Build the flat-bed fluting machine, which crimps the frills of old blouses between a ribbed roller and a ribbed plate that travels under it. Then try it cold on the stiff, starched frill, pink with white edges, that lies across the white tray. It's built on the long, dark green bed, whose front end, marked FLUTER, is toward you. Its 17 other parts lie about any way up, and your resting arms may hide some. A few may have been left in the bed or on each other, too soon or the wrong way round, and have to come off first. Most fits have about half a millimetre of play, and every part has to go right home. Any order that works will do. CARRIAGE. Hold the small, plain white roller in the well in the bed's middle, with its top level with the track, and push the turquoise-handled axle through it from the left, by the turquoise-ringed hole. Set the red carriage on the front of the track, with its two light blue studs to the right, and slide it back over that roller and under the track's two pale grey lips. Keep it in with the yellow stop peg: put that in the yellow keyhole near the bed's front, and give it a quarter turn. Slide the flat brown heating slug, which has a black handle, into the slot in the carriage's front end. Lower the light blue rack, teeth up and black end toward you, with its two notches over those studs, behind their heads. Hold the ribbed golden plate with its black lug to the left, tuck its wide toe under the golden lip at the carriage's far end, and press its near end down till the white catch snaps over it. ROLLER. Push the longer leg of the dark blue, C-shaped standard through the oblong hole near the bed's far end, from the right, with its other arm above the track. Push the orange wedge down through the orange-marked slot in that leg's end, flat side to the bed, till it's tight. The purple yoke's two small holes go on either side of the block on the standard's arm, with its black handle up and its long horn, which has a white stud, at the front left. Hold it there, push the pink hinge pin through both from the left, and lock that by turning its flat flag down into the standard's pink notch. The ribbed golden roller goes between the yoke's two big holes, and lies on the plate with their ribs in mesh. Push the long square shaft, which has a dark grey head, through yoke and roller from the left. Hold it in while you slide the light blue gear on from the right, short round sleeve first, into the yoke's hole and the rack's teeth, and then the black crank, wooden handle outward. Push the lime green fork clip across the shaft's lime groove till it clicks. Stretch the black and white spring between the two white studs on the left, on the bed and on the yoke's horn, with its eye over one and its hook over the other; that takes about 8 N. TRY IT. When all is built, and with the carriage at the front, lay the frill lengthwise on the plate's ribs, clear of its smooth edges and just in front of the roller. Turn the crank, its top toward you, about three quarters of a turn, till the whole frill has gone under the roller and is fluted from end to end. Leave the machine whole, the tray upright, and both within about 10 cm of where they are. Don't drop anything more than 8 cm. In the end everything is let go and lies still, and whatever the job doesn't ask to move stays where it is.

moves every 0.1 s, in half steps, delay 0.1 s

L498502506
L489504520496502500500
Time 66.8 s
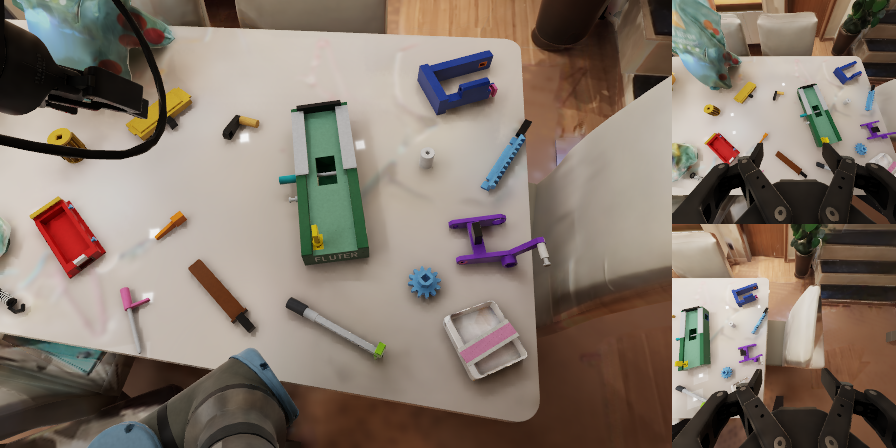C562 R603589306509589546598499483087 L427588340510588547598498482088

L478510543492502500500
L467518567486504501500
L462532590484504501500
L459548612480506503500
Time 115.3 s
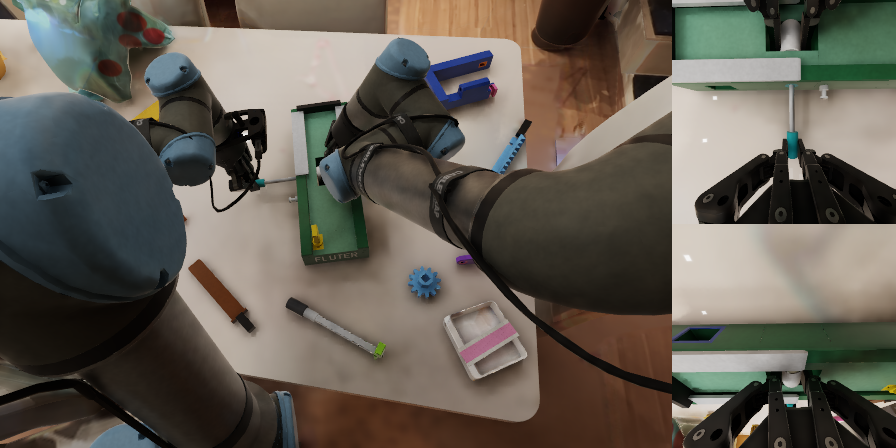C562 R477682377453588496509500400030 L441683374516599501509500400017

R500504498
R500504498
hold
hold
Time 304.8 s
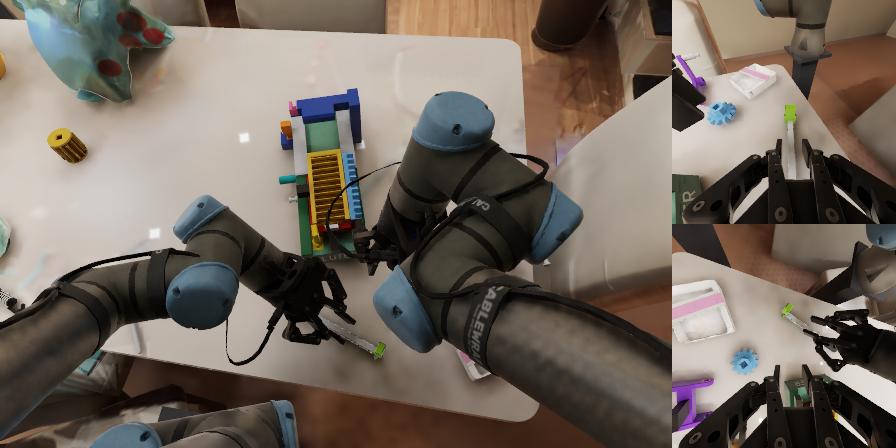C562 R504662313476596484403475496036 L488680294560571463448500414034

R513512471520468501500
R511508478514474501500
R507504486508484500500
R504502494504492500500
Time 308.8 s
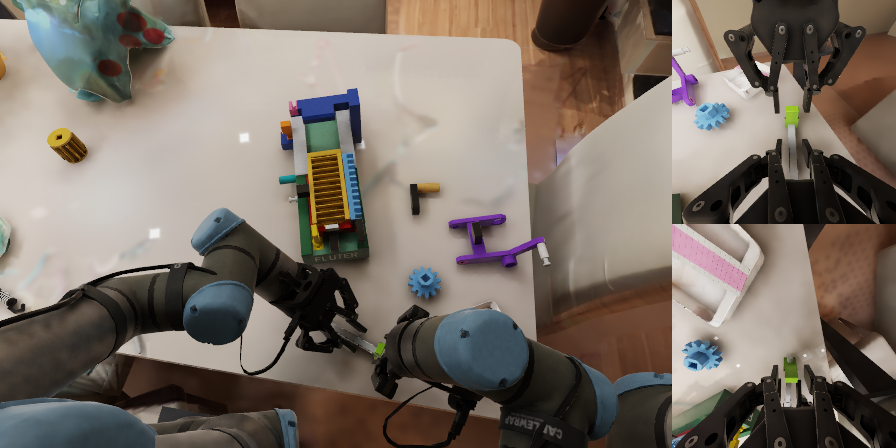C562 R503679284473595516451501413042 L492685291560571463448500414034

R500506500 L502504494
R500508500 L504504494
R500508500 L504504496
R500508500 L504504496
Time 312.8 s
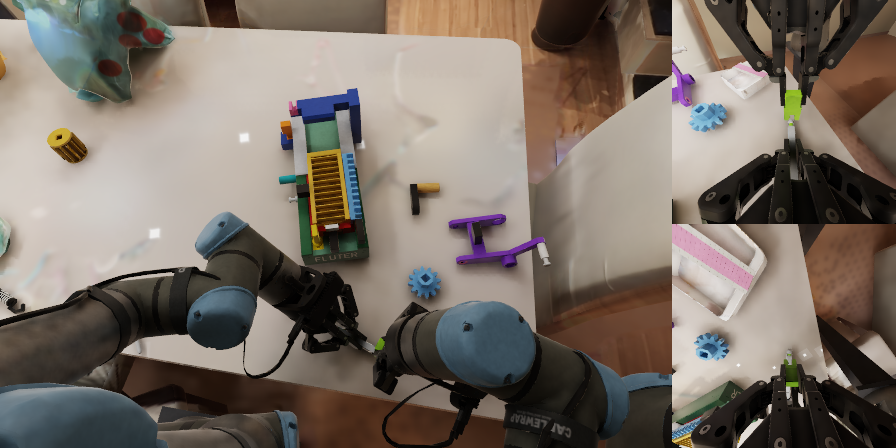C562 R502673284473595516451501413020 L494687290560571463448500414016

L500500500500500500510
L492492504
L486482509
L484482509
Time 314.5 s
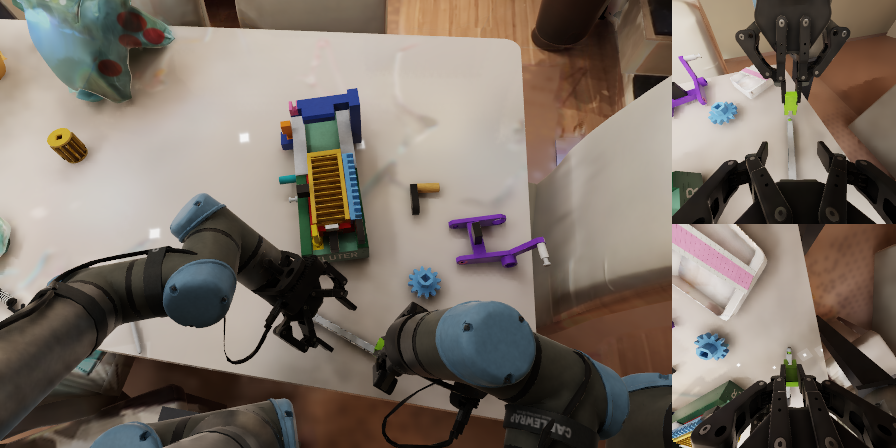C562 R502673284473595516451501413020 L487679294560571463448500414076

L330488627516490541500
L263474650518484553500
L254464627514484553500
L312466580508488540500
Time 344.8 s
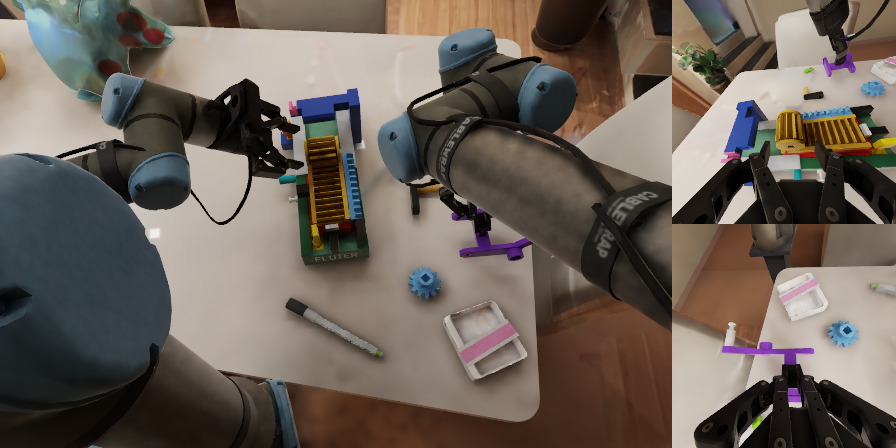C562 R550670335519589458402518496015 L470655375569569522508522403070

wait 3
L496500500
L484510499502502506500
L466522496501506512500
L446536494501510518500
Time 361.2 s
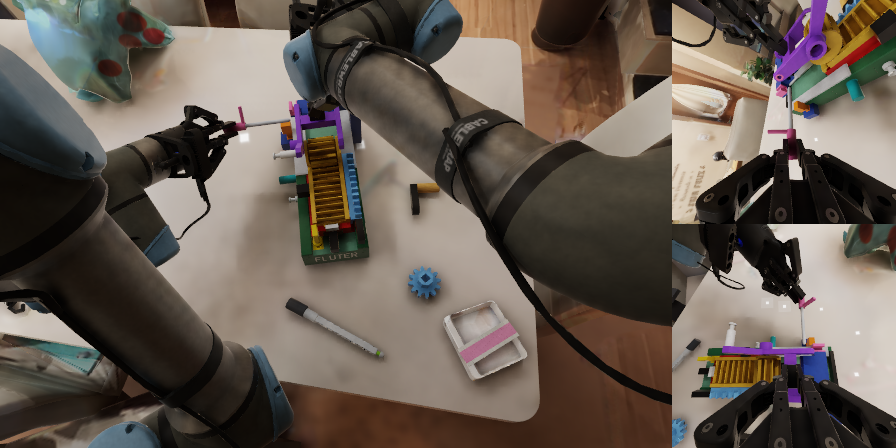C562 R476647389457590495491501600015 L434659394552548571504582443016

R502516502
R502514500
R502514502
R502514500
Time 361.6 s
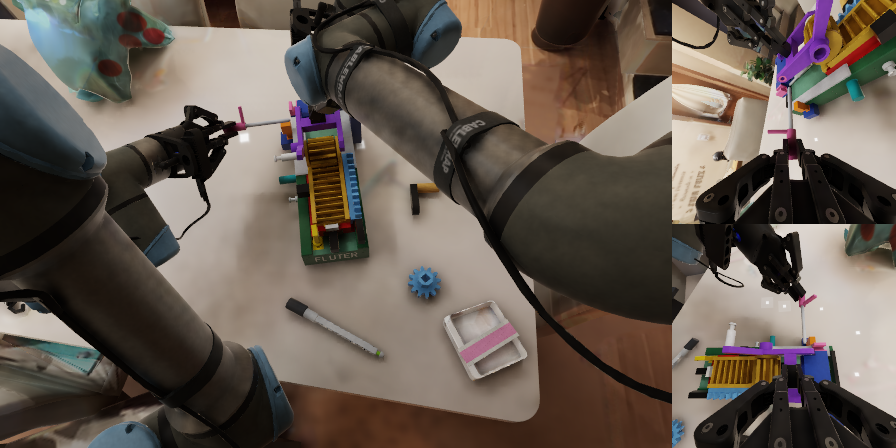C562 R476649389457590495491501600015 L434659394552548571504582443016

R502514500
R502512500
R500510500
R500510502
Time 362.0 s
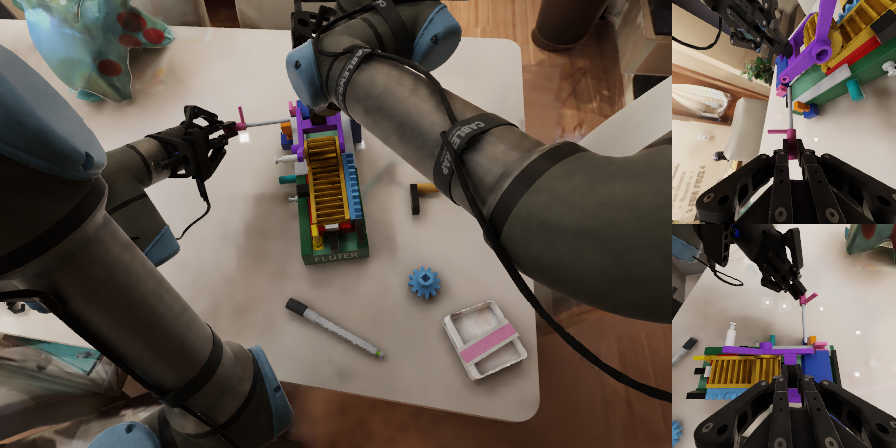C562 R476650389457590495491501600015 L434659394552548571504582443016

R500512502
R502512500
R500512500
R502512500
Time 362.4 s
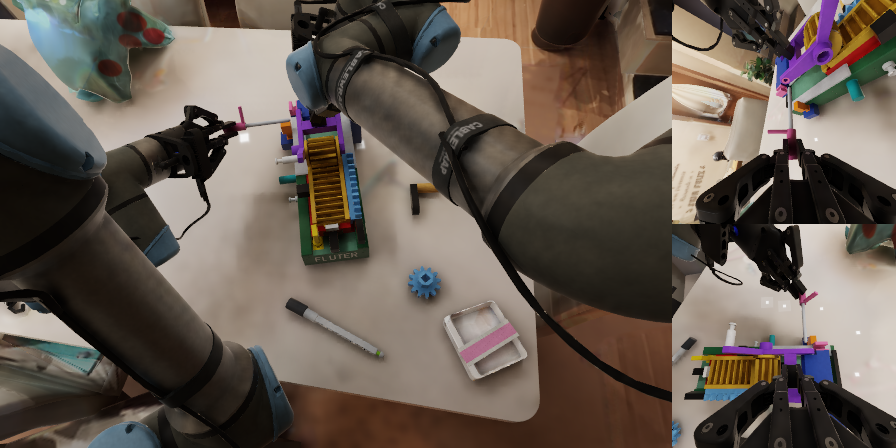C562 R476651389457590495491501600015 L434659394552548571504582443016

R500510502
R502512500
R502512500
R502510500
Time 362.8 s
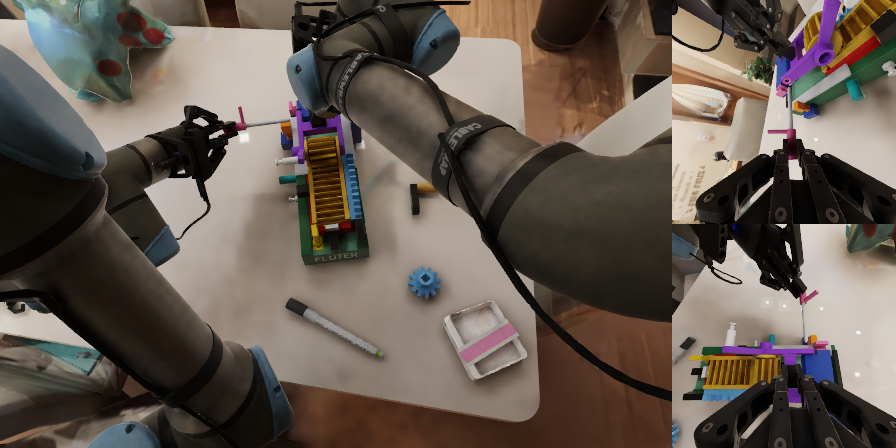C562 R476652389457590495491501600015 L434659394552548571504582443016

R500508502
R500508502
R500506502
hold
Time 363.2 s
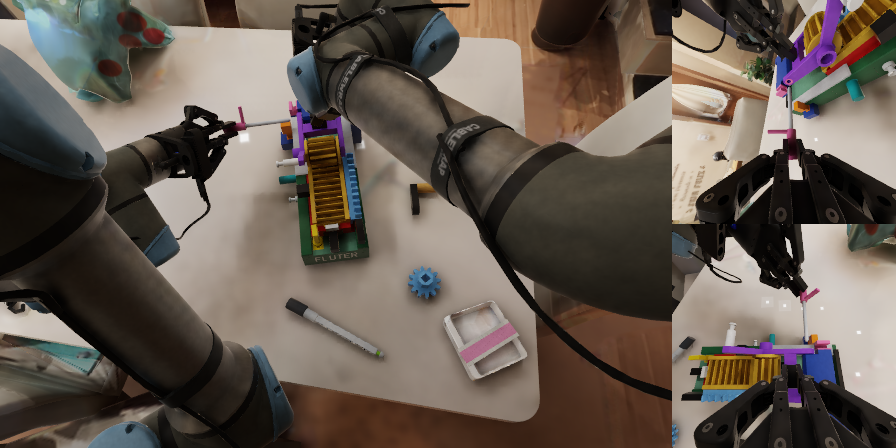C562 R476653389457590495491501600015 L434659394552548571504582443016

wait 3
L506500500
L510500500
L514500501
L514502501
L516504501
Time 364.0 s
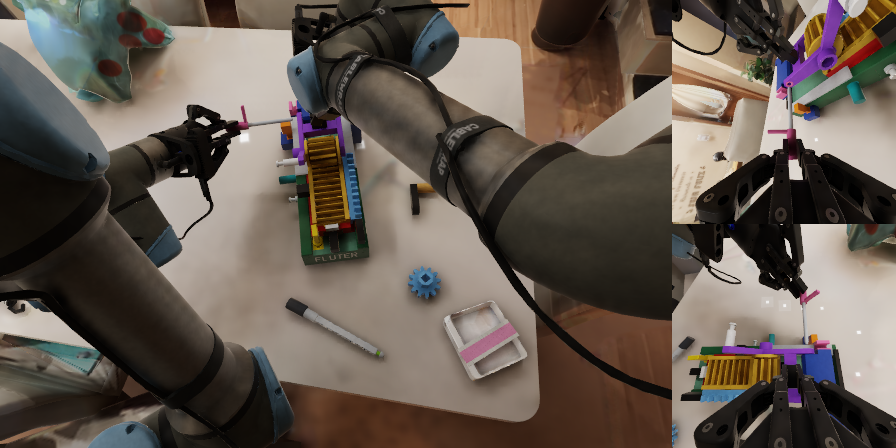C562 R476653389457590495491501600015 L436659394551548571504582443016

L514504501
L510502500
L508502500
L508502500
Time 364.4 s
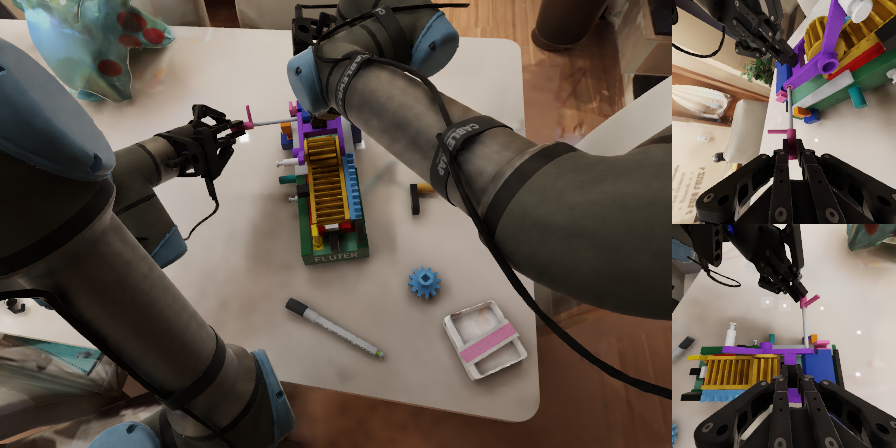C562 R476653389457590495491501600015 L438659395552548571504582443016

L508502500
L508502500
L508502500
L510502500
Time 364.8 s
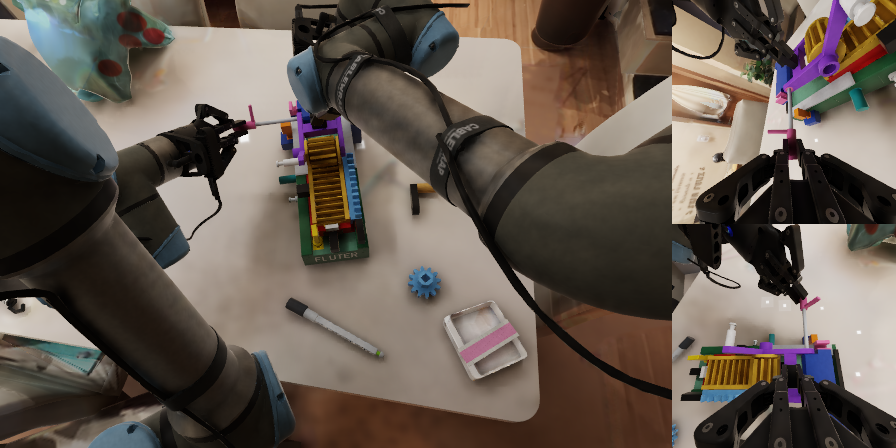C562 R476653389457590495491501600015 L440659395551548571504582443016

L508502500
L506502502
L504502502
L506502502
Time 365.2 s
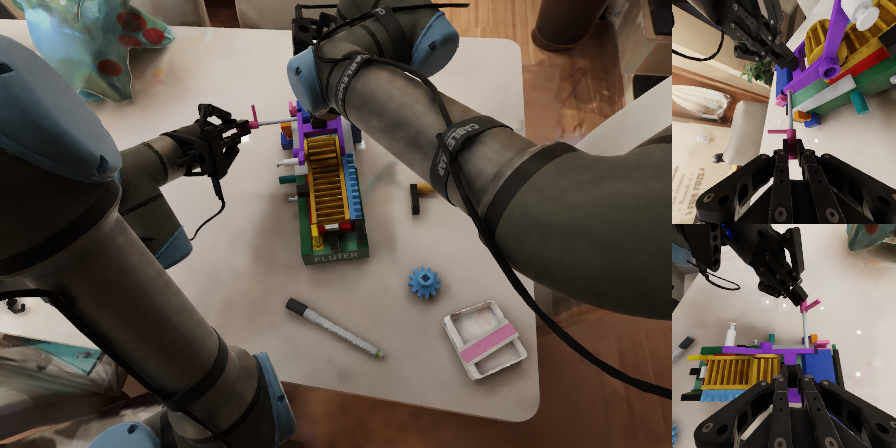C562 R476653389457590495491501600015 L441659395552548571504582443016

L506500500
L506500500
hold
L504500500
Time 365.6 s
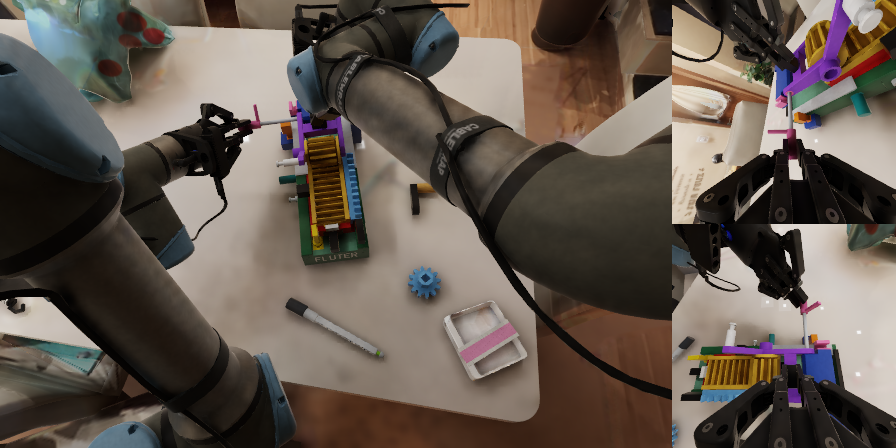C562 R476653389457590495491501600015 L442659395552548571504582442016

L504500500
L506502500
L506502502
L506502502
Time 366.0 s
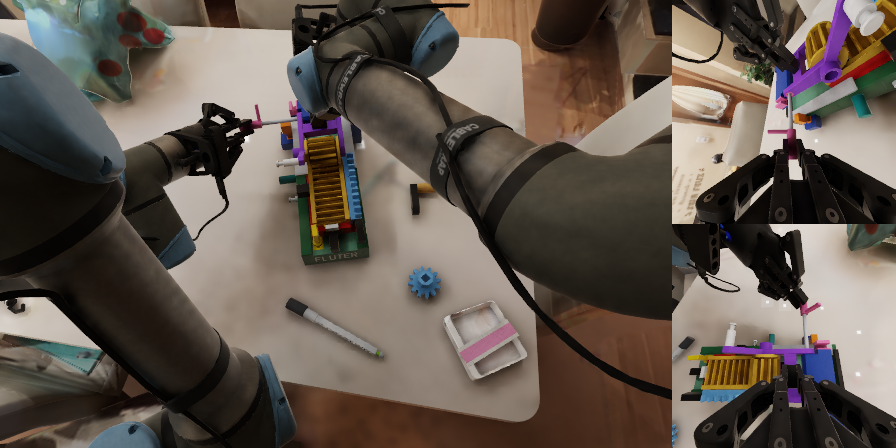C562 R476653389457590495491501600015 L443659395551548571504582443016

hold
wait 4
L508500500
L518500501
L526500501
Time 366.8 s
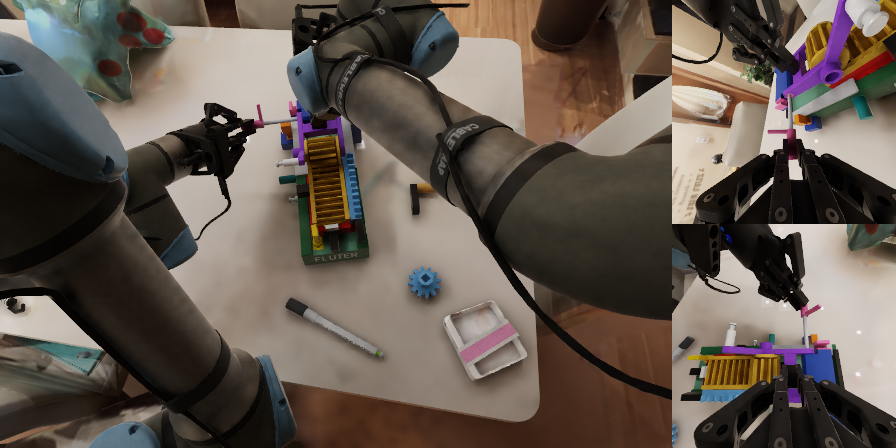C562 R476653389457590495491501600015 L444659395551548571504582443016

L526500503
L524500503
L524500501
L524500501
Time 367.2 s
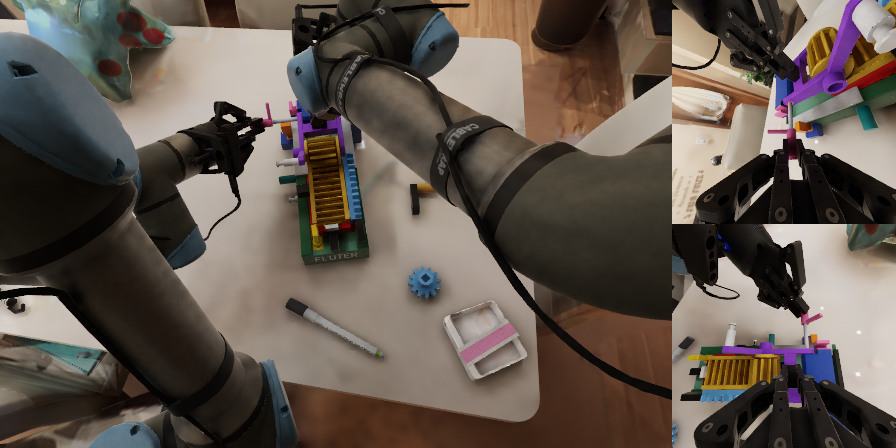C562 R476653389457590495491501600015 L449659396551548571504582443016

L524500501
L516500503
L514500501
L514500501
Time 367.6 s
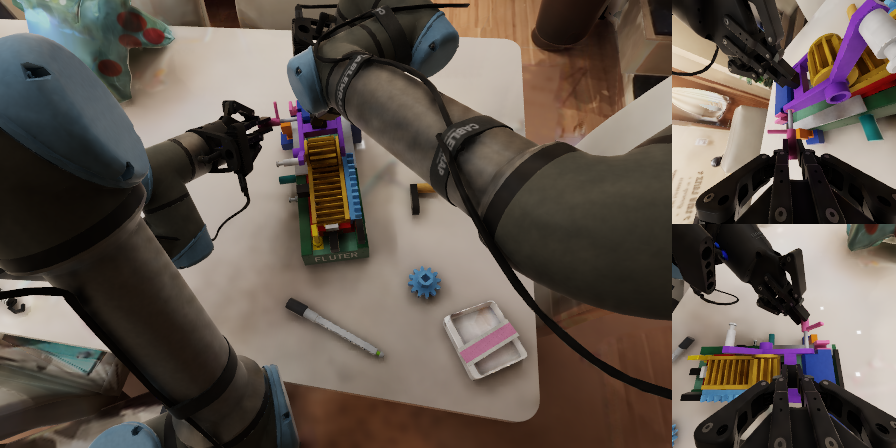C562 R476653389457590495491501600015 L452659396551548571504582443016

L518500501
L516500501
L514500501
L512500501
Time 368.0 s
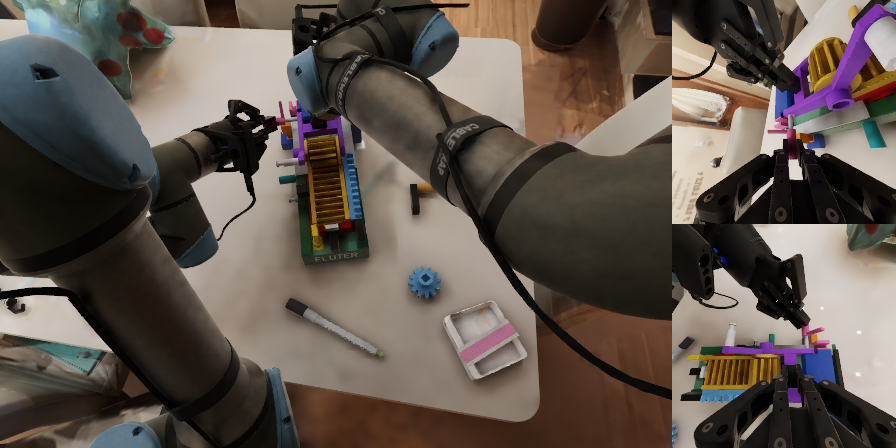C562 R476653389457590495491501600015 L455659396551548571504582443016

L512500503
L512500503
L510500500
L508500500
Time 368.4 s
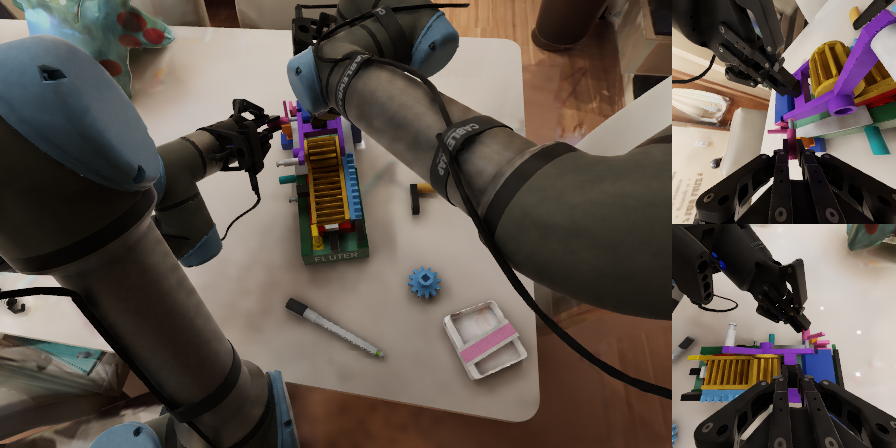C562 R476653389457590495491501600015 L457659396551548571504582442016

L508500500
L508500500
L508500500
L504500500
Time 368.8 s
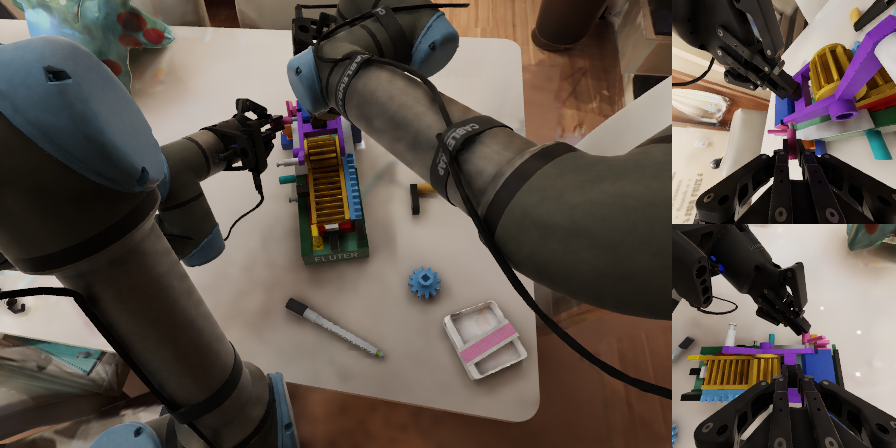C562 R476653389457590495491501600015 L458659396551548571504582443016

L506500500
L506500500
L508500500
L506500500
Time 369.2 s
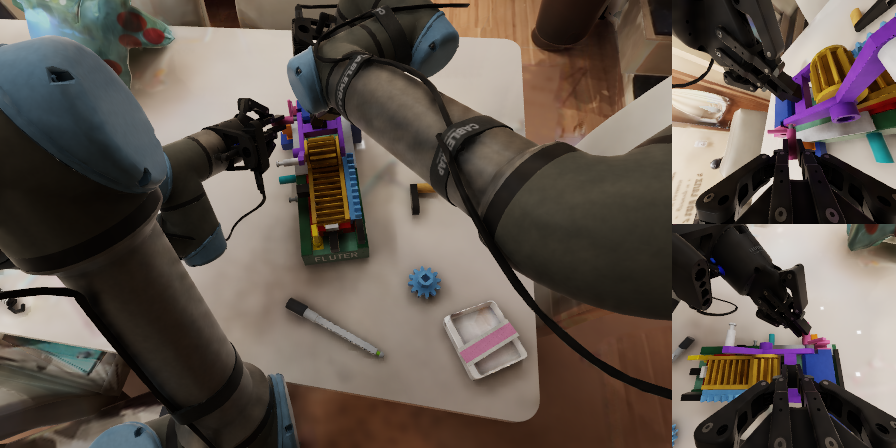C562 R476653389457590495491501600015 L459659396551548571504582443016

L506500500
L506500500
L506500500
L506500500
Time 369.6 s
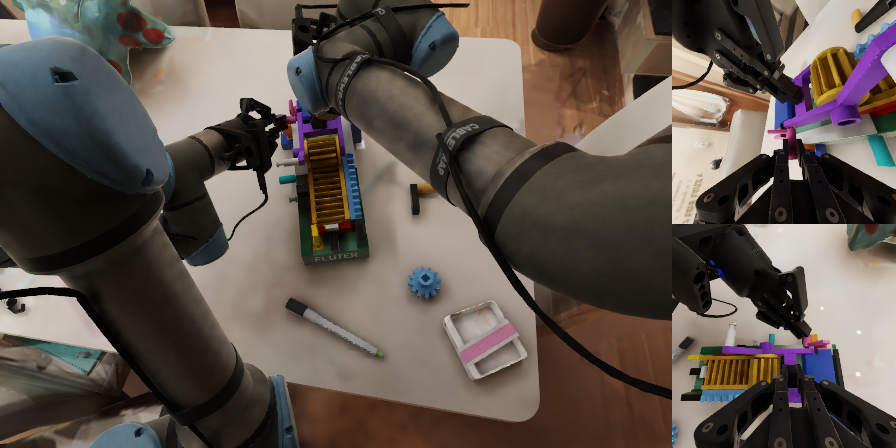C562 R476653389457590495491501600015 L460659396551548571504582443016

L506500500
hold
hold
hold
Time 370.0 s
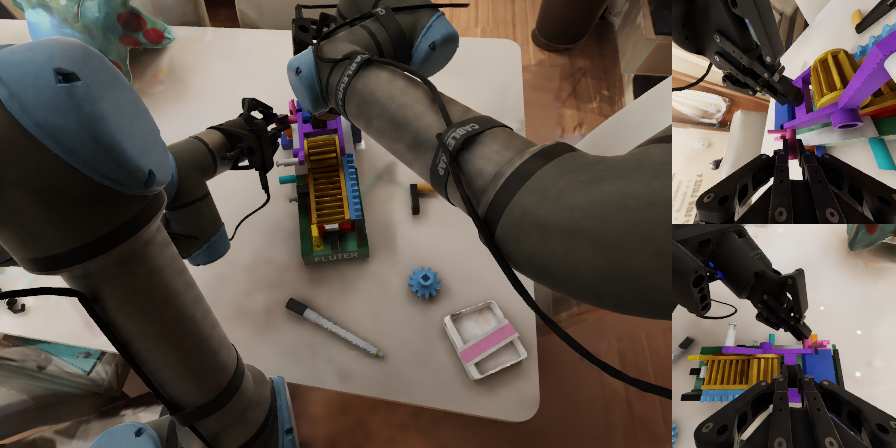C562 R476653389457590495491501600015 L461659397551548571504582443016

hold
L500500500486500499490
L500500500474500499490
L500498500464500498490
L500498500464500496490
L498498500464500496490
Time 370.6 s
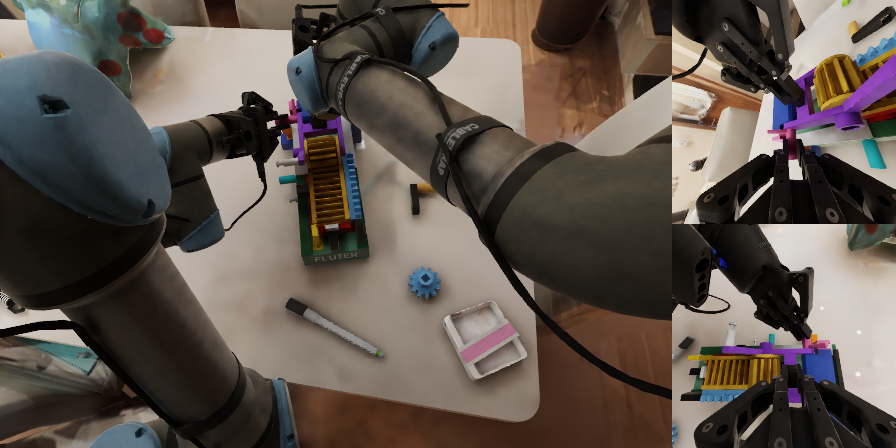C562 R476653389457590495491501600015 L461659397552558563504572431016

L498498500466500496490
L498498500466500498490
L500498500466500498490
L500500500466500498490
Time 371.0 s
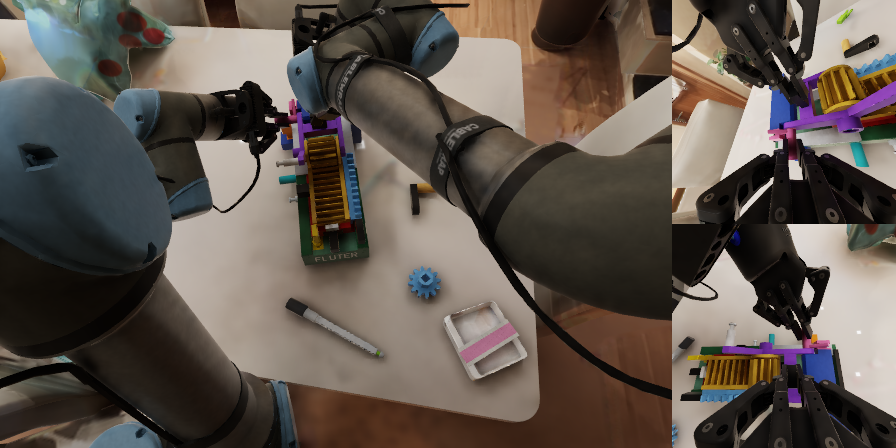C562 R476653389457590495491501600015 L461659397553569549506555417016

L500500500466500496490
L500500500466500496490
L500500500464500496490
L500500500464500498490
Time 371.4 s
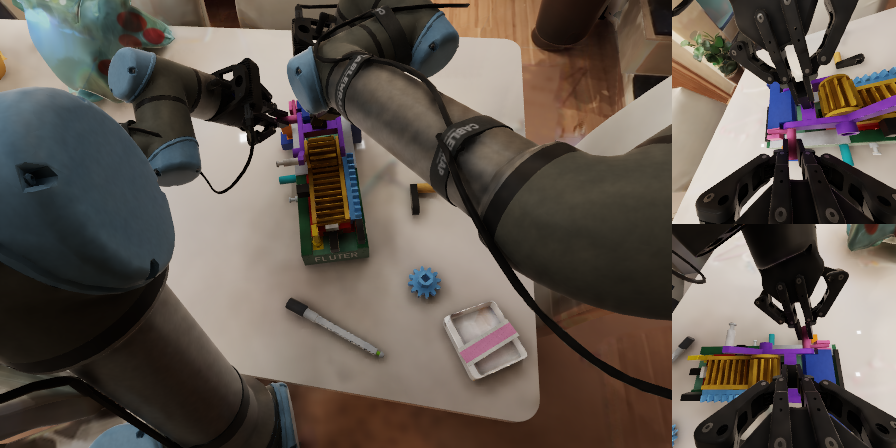C562 R476653389457590495491501600015 L461659397555577533507536407016

L500500500464500498490
L500500500466500498490
L500500500466500496490
L500500500466500496490
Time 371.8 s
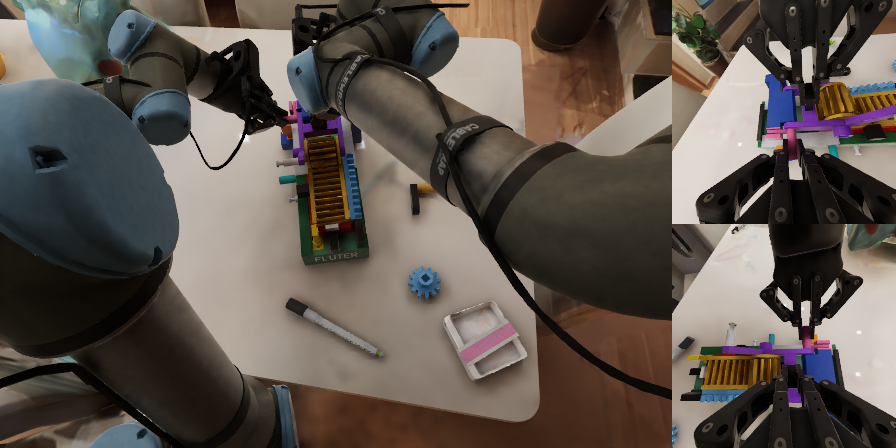C562 R476653389457590495491501600015 L461659397556581516507514401016

L500500500464500496490
L500500500476500499490
L500500498490500500490
hold
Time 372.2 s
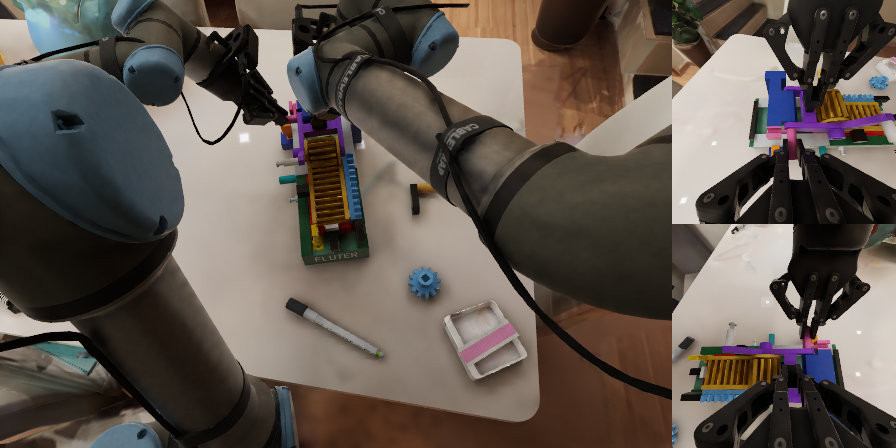C562 R476653389457590495491501600015 L461659397557582501507496400016

hold
hold
hold
L500500498500500500526
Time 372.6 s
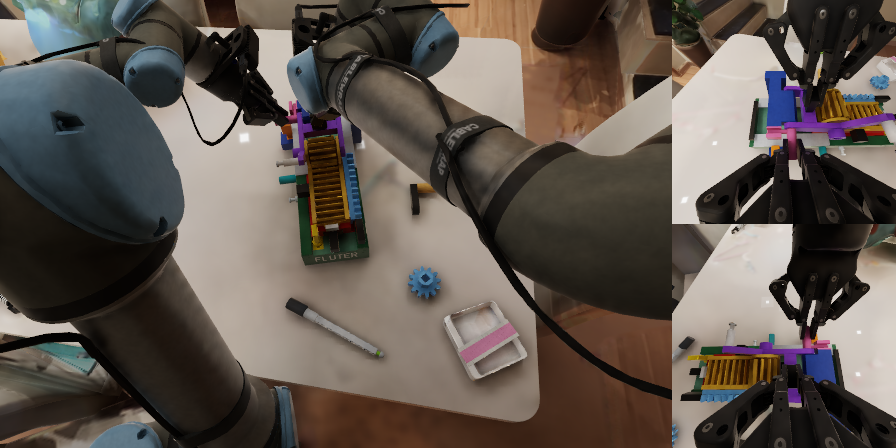C562 R476653389457590495491501600015 L461659397557582501507496400016

L500500500500500500526
L500500500500500500526
L498498502500500500518
L492488502500500500506
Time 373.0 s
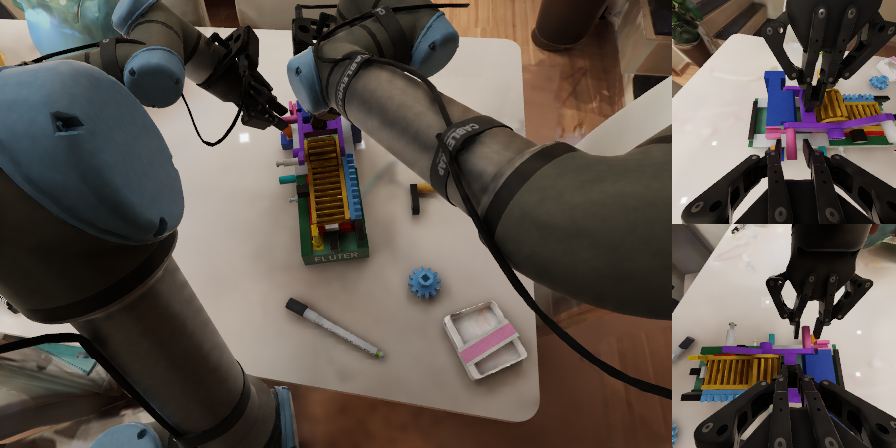C562 R476653389457590495491501600015 L461659397557582501507496400039

L486478501
L482474501
L480472501
L480472501
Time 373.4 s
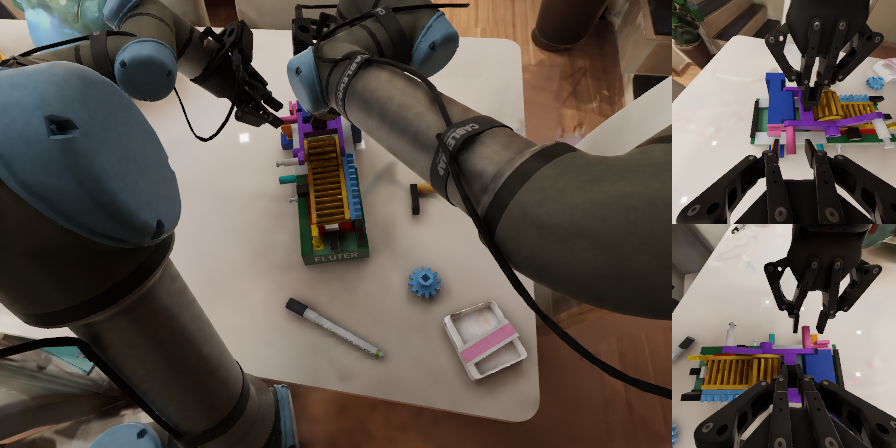C562 R476653389457590495491501600015 L459656397557582501507496400042

L480472501
L488482501
L494492502
hold
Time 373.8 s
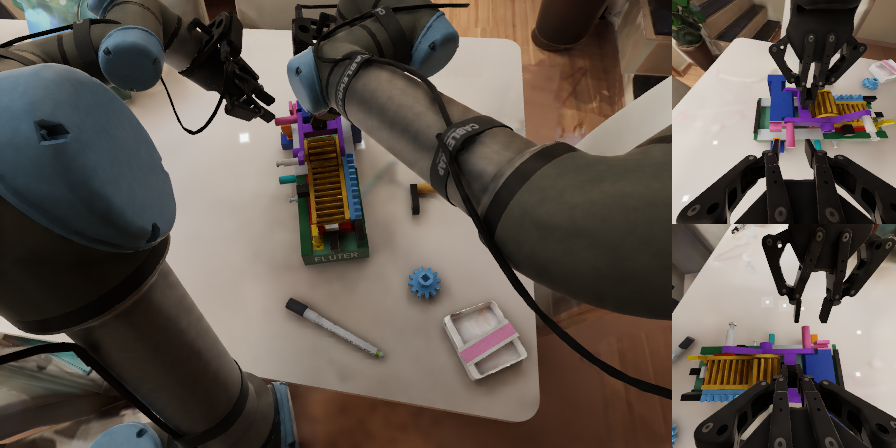C562 R476653389457590495491501600015 L456652397557582501507496400042

hold
L499490484502502502500
L501468438502512504500
L504442374504524508500
L506426316506536510500
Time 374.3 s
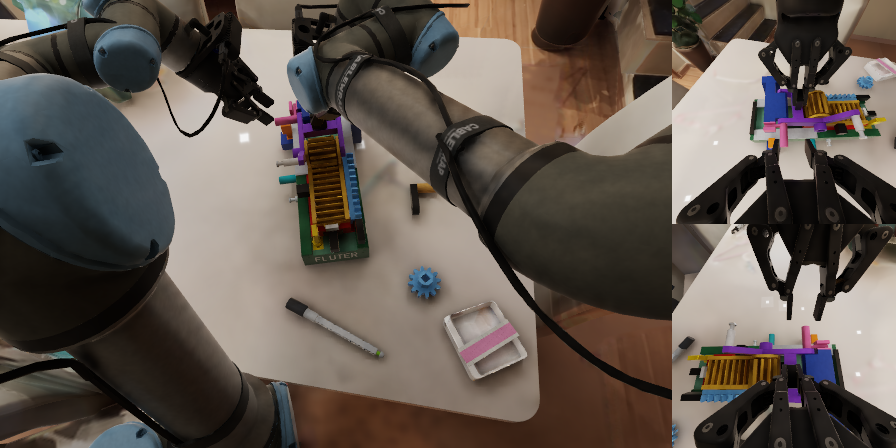C562 R476653389457590495491501600015 L456649390556583499503497400042

L510428278507544512500
L513440264506546510500
L514460274504544508500
L512478310502536506500
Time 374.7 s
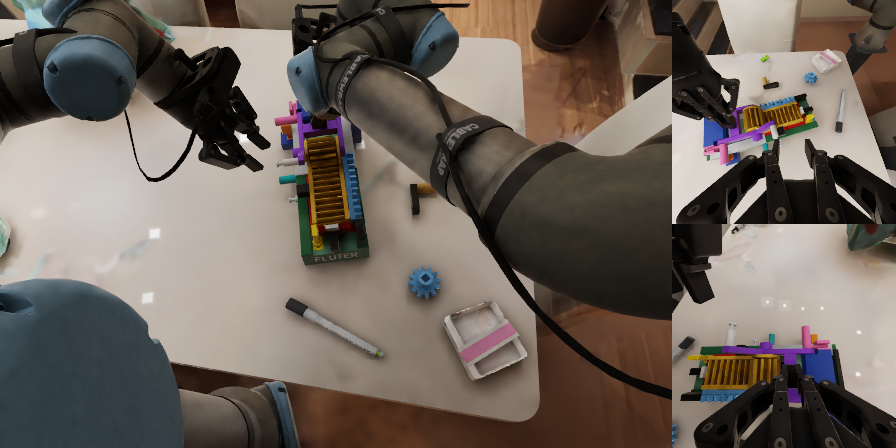C562 R476653389457590495491501600015 L458637352549587488477500403042

L508492376502526504500
L503498442500512502500
L501500486
hold
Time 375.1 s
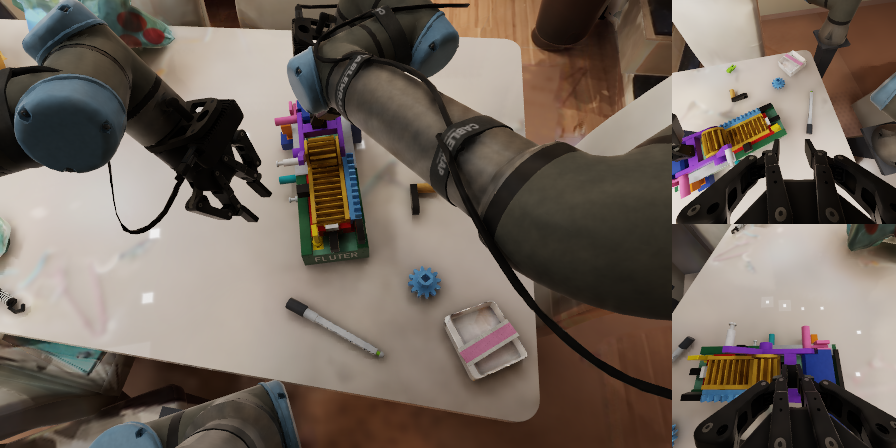C562 R476653389457590495491501600015 L459635331544588482463500407042

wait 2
L500524496
L499578480500506500500
L500648454500514502500
L501692424500520502500
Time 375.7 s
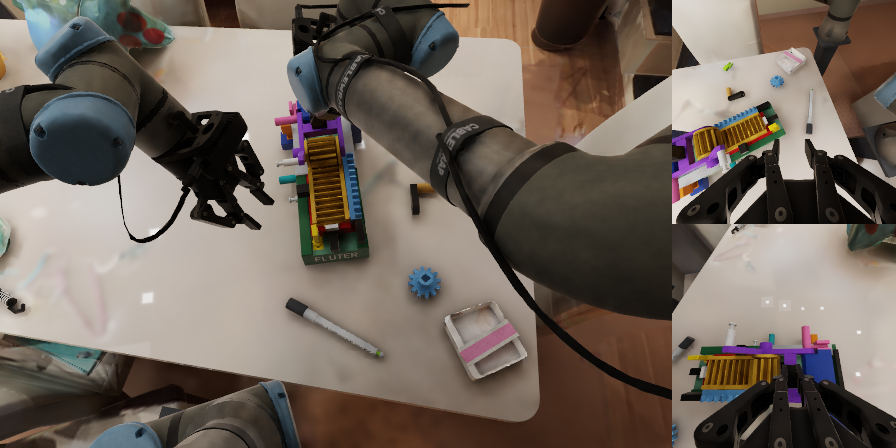C562 R476653389457590495491501600015 L459639330544588482462500407042

L508698402500522502500
L513670396500518500500
L510612420500514500500
L506552460500506500500
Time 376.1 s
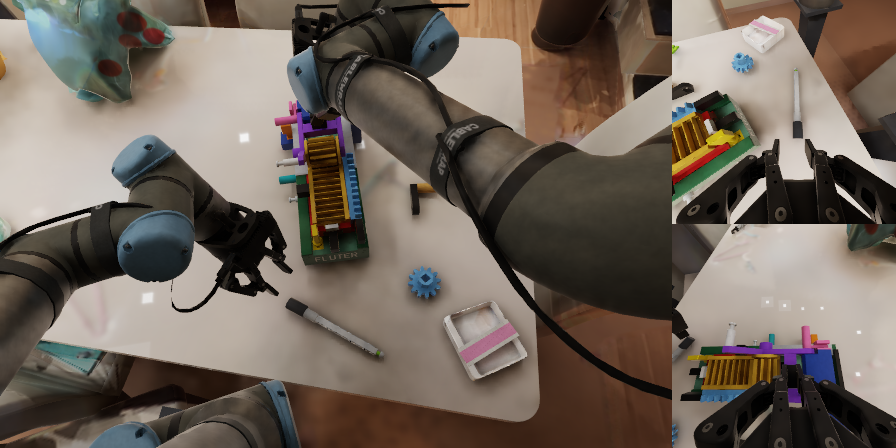C562 R476653389457590495491501600015 L460675313541588476450500413042

L500512490
hold
hold
hold
